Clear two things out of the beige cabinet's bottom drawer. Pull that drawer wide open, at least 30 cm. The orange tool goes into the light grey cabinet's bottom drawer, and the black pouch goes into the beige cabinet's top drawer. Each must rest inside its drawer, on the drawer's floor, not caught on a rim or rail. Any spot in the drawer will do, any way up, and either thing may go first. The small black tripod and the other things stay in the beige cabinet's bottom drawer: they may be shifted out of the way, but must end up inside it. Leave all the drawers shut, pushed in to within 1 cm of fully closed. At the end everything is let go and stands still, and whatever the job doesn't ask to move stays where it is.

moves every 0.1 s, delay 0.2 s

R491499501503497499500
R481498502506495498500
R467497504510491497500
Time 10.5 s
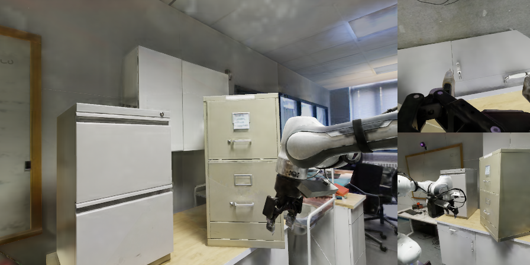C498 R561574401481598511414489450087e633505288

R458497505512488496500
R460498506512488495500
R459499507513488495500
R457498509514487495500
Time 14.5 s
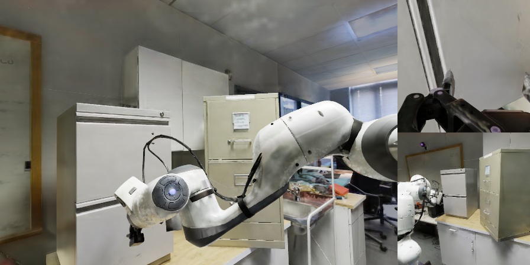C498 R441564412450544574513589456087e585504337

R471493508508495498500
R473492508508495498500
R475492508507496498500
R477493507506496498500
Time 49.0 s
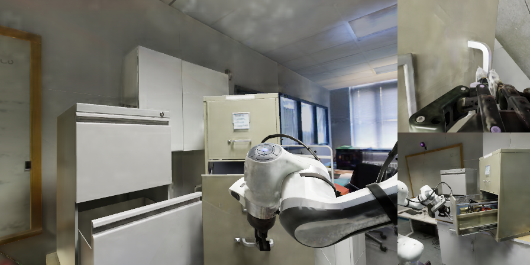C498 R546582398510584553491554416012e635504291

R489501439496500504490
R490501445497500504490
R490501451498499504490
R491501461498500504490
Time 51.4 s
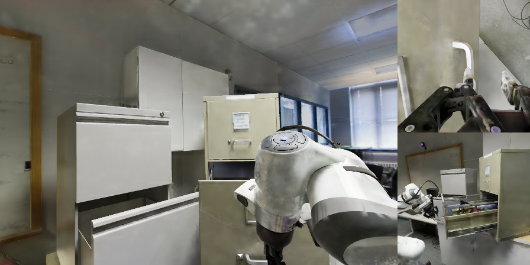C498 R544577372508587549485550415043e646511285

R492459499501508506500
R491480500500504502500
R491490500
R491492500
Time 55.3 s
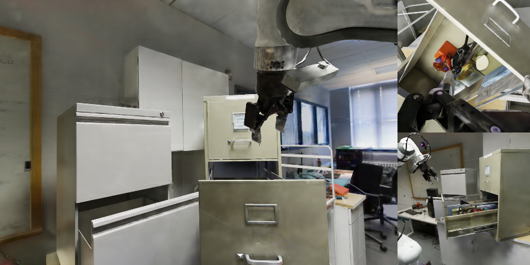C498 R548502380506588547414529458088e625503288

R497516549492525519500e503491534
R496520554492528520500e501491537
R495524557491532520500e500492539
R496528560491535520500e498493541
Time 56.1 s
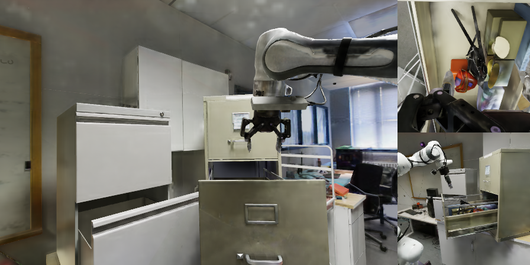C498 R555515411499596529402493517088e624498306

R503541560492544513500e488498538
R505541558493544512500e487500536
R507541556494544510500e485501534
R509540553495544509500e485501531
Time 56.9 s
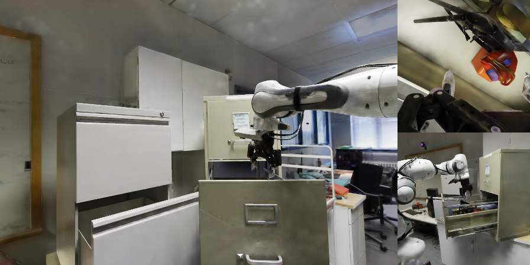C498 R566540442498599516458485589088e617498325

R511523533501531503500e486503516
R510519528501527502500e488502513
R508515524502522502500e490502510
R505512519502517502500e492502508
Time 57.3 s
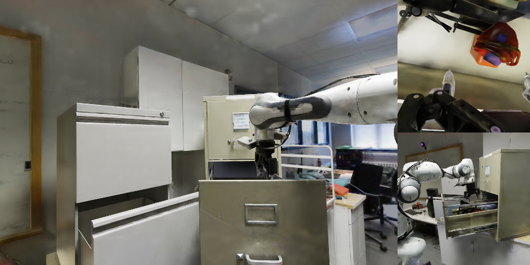C498 R572548452501599514493486599088e613498331

R501509514502512502500e494501505
R498506510502506502500e497501503
R497504507502503501500
R497503506
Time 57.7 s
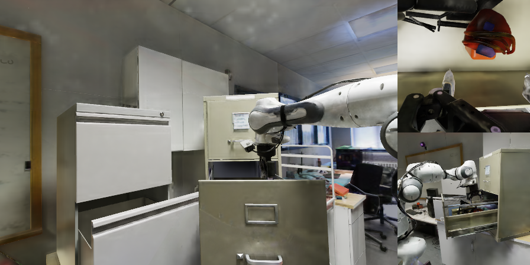C498 R575551456503599514511486598088e611499333

R498503506
R498503506
R498503504
R497503502
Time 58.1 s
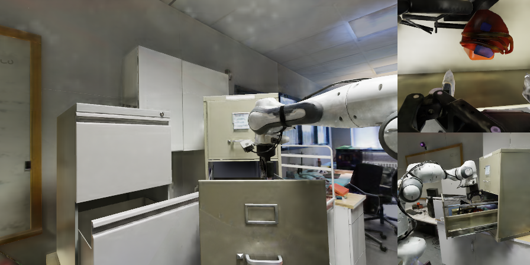C498 R575551457503599515513485598088e610499333

R497503500
R498502499
R499502498
R500502498
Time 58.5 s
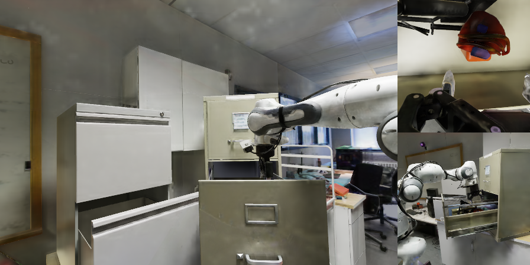C498 R574551458503599516513484598088e610499334

R500502498
R500501498
R500501498
hold
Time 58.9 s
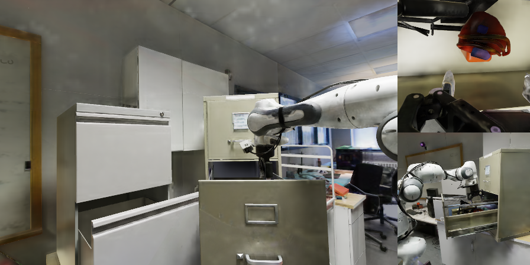C498 R574552458503599516513484598088e610499334

hold
hold
hold
hold
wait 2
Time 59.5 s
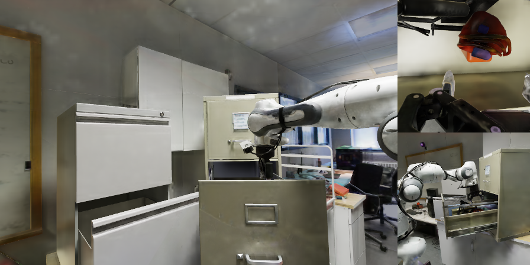C498 R574552458503599516513484598088e610499334

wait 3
R503505503498500500500
R505511505495501501500
R508522508493501501500
R511532512491501500500
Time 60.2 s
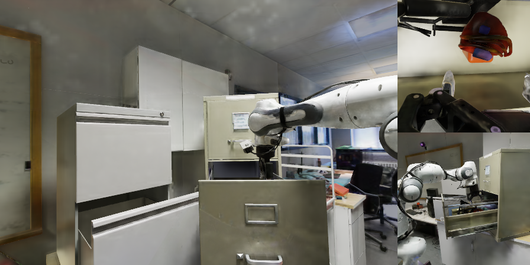C498 R574553457502599515513485598088e610499334

R511538512493499498500
R509541511495499497500
R506541510497498497500
R504540509499498498500
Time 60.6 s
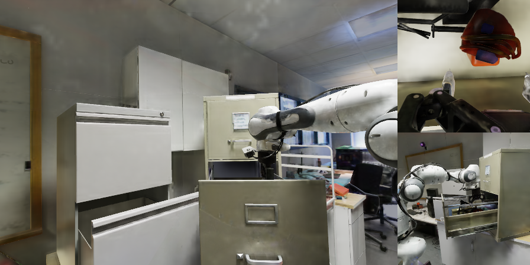C498 R576561458499600509516492598088e607500336

R505539509499497499500
R506539508
R507535508
R507530508
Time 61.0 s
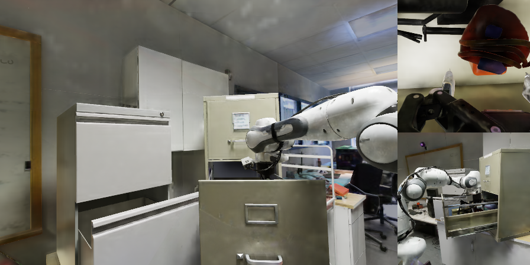C498 R575572459501600507516493598088e604500338

R506525507
R504526504499497499500
R504519505499497498500
R504511506
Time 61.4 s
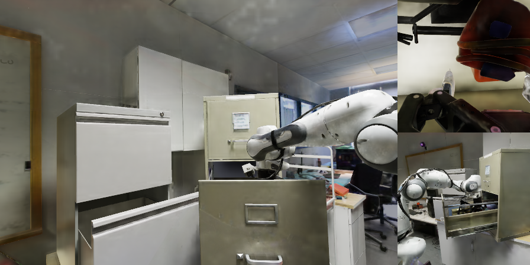C498 R576580460500600507516493598088e604501338

R503505506500497499460
R503502506500497500460
R504502505500497500460
R504503503499497499460
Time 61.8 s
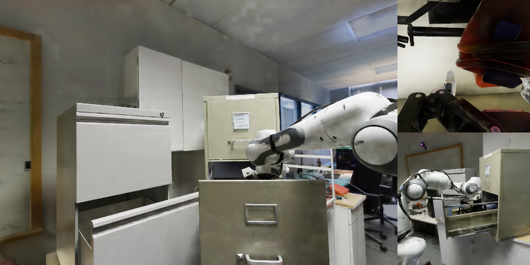C498 R576583461501600507516493598080e603501339

R503503502499497499460
R503503502499498499460
R503503502499499499460
R503503502499500499460
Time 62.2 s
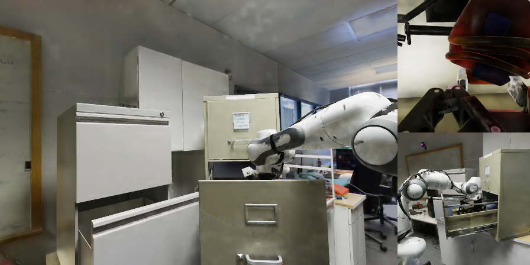C498 R576583461501600508515492599058e603501339

R503503502
R503503502
R503503502
R503503502
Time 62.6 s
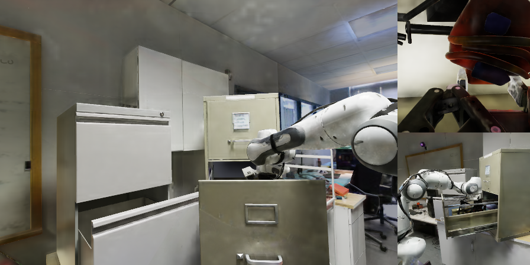C498 R576583461500600508514492599058e603501339

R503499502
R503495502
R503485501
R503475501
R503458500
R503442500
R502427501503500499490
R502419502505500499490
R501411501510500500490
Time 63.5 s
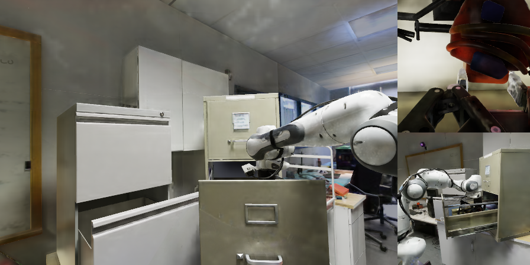C498 R576577460501600506514494599057e603501339

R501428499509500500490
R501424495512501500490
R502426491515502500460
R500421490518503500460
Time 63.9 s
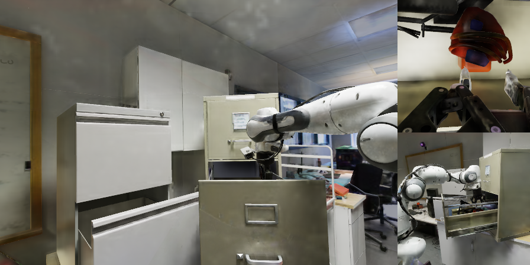C498 R575557462499599513511487599047e606500337

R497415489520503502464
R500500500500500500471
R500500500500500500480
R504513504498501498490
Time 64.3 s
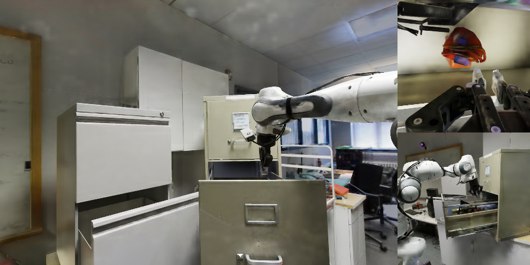C498 R573536460498596529509472595011e613499332

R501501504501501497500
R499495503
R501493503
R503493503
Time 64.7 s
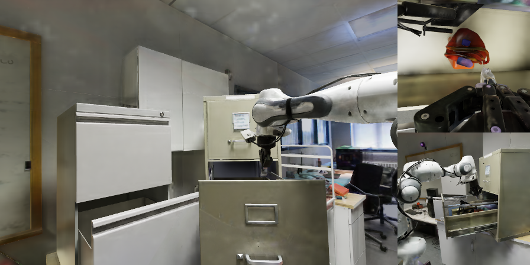C498 R574541460499597525509475596000e613499332

R503493503
R503495503500502498525
R503497503498502498525
R503503501495503496540
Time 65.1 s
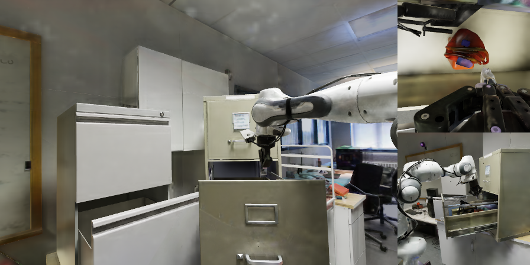C498 R574540461499597526509475596002e613499332

R502509499491503495540
R502515499489503495540
R504518501488503494540
R508522502489502494540
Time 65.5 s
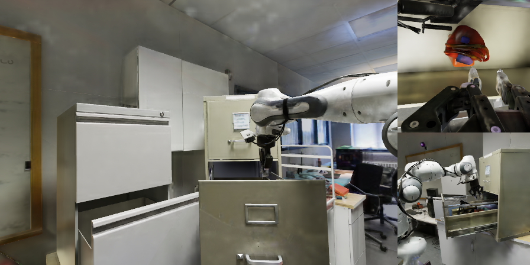C498 R575541461501597522510478597034e610499334

R511525503489502494540
R512526503490502495531
R512523502490502496522
R511519502491502497513
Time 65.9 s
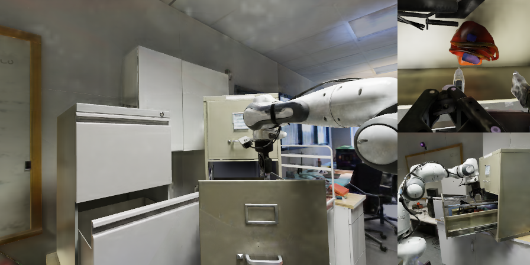C498 R576548461506599513511486598070e602501338

R508512501493502498500
R507510500494501498500
R506508499495501498500
R506509498495501499500
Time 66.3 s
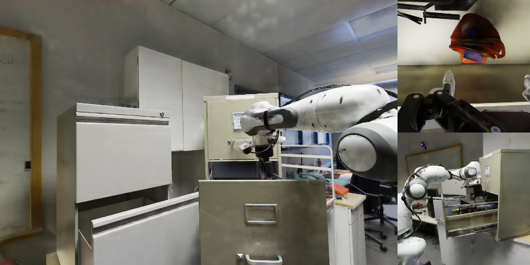C498 R579554462510599507512492599088e598503342

R506509498495501499500
R506510498494501499500
R507510498494501499500
R505508499495501500500
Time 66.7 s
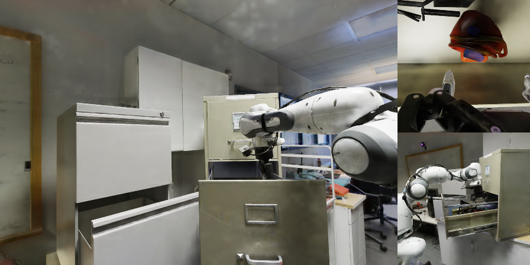C498 R580556462512599505512493599088e596503343

R504505499496501500500
R503503498496501500500
R503501498497501500500
R502501498497501501500
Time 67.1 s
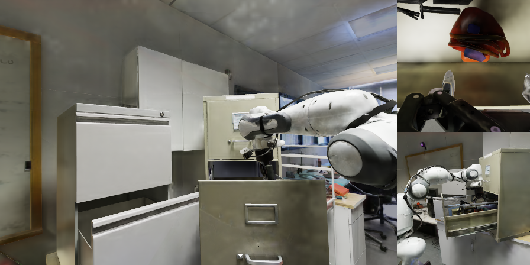C498 R580558462513599503513495599088e595504344

R503501497497501501500
R503501498
R502501499
hold
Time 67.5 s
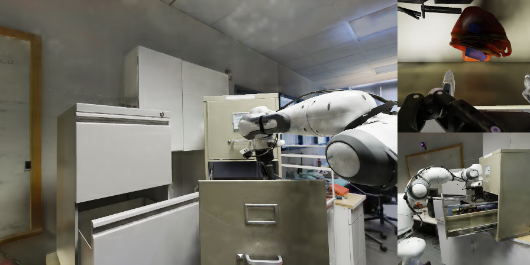C498 R581558462512599502513497599088e594504345

hold
hold
hold
hold
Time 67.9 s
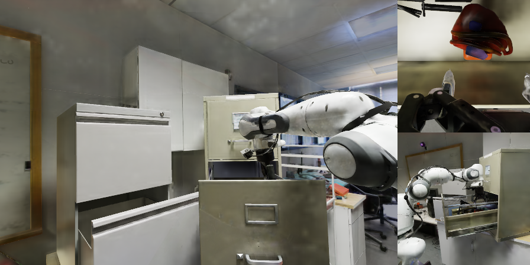C498 R581558462512599500514498599088e594505346

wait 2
R500505499
R501510499
R502521498
R503531497499499500500
R503538498
R503540499
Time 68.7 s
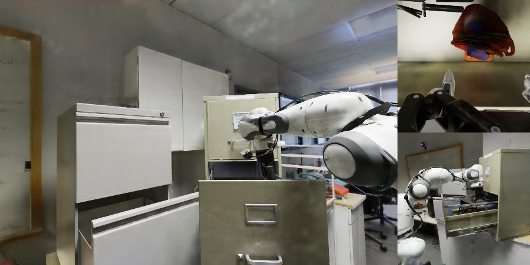C498 R581560461512599499514499599088e594505346

R503538499
R503536498
R503534497503499501500
R502531497503498501500
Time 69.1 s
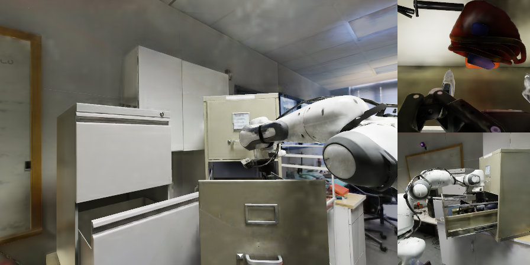C498 R583572462513599497514501599088e594505346

R501523496503498501500
R500520495503498501494
R499517495503498501494
R499514495503498501500
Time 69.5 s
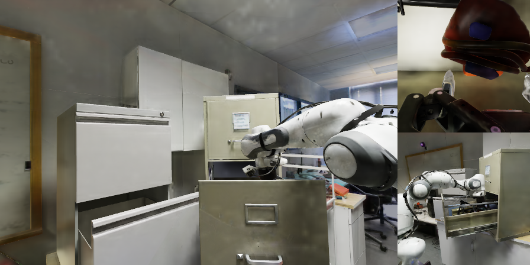C498 R584579462512599497514501599086e594505345

R499513495502498501492
R499512495502499501492
R498511496503498501494
R497510497503498501500
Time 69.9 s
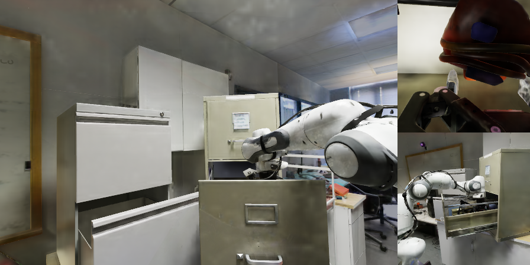C498 R584582462512599497514501599076e594505345

R495510496503498501500
R493508496503498501494
R491506497503499501494
R493504497
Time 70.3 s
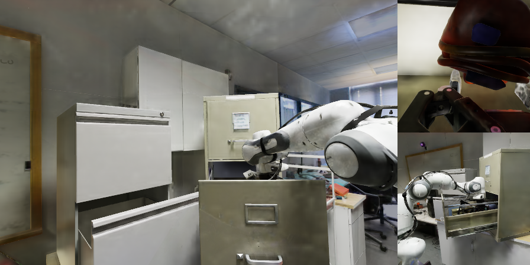C498 R584584462512599497514501599072e594505345

R494504497
R496504497
R496504497
R496504497502500501460
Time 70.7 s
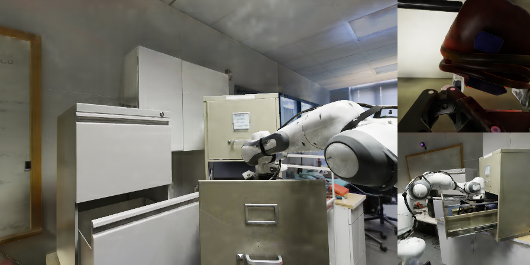C498 R583584462512599498513501599067e594505345

R496504497502500501460
R497503496502500501460
R498503496502500500460
R498503496501500500460
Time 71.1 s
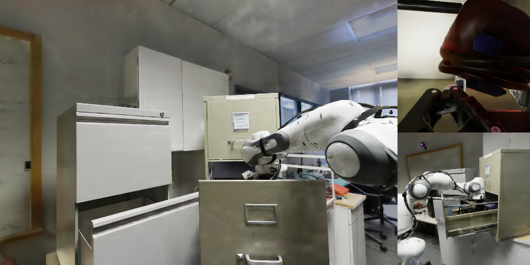C498 R583584462512599498512500599062e594504345

R498503497501501500460
R499504497
R499504498
R499504498
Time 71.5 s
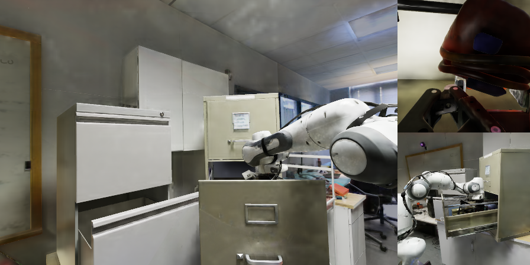C498 R583584462511599500512498599062e596504343

R499504498
R499504499
R499504499
R499504499
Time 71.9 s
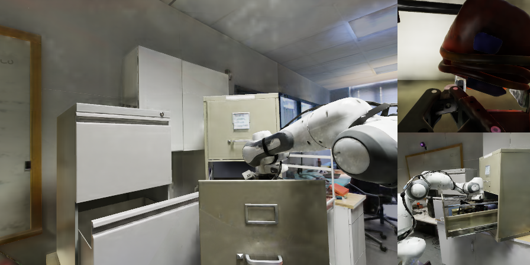C498 R582584461511599501513498599062e596503343

R499504499
R499504499
R499504499
R499504499
R499504499
R499501499
R499498499
R498495499
R498493499
R498490499
R498487499
R499487499
R499487499
R500487500
R501487500
